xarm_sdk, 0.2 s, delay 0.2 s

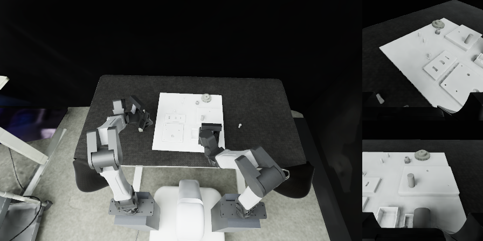R 353 -104 30, 88 -3 -47, -3 -100 0, 49. L 429 216 56, 53 -66 -54, -73 -68 11, 50. Camera -122 18 969, 52 2 -85, 3 -100 -1
right.set_servo_cartesian([353.2, -104.0, 29.6, -179.9, -61.9, -1.9])
right.set_gripper_position(564)
left.set_servo_cartesian([428.6, 216.1, 55.7, 168.5, -56.7, -37.4])
left.set_gripper_position(577)

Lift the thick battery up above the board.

right.set_servo_cartesian([353.3, -104.0, 29.6, -180.0, -61.8, -1.8])
right.set_gripper_position(573)
left.set_servo_cartesian([425.6, 154.8, 104.7, 178.1, -61.5, -63.0])
left.set_gripper_position(572)
